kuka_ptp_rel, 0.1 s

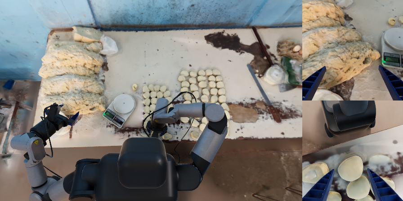R joints -98 -57 93 -119 74 -65 1, 227 -91 34, -28 7 -96, 24 97 0, 66. L joints 19 51 55 -124 -89 -77 -65, 338 409 186, 74 -31 -60, -39 -92 -1, 102. Camera 67 -46 1144, 33 -2 -95, -1 -100 2

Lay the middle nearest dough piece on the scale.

R: PTP_REL {A1 0.45, A2 0.54, A3 0.42, A4 0.30, A5 0.64, A6 0.45, A7 0.12}
R: GRIP(66.3)
